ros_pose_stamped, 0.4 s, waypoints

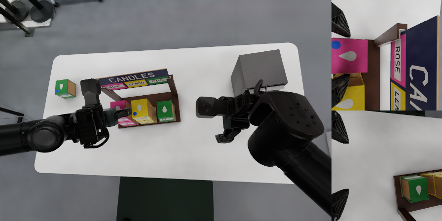R 431 -264 168, -1 31 -95, 100 0 -1, 81. L 482 104 139, 40 5 -91, 13 -99 0, 69. Camera 305 -201 861, 24 16 -96, 4 -99 -15
right_pose: {position: {x: 0.4312, y: -0.2640, z: 0.1676}, orientation: {x: -0.698, y: -0.699, z: -0.107, w: 0.112}}
right_gripper: {position: 0.0811}
left_pose: {position: {x: 0.4819, y: 0.1038, z: 0.1387}, orientation: {x: -0.977, y: -0.062, z: -0.206, w: 0.011}}
left_gripper: {position: 0.0694}

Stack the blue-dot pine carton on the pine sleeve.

right_pose: {position: {x: 0.4319, y: -0.2648, z: 0.1680}, orientation: {x: -0.698, y: -0.699, z: -0.107, w: 0.112}}
right_gripper: {position: 0.0808}
left_pose: {position: {x: 0.4694, y: 0.1188, z: 0.1766}, orientation: {x: -0.977, y: -0.058, z: -0.206, w: 0.012}}
left_gripper: {position: 0.0771}
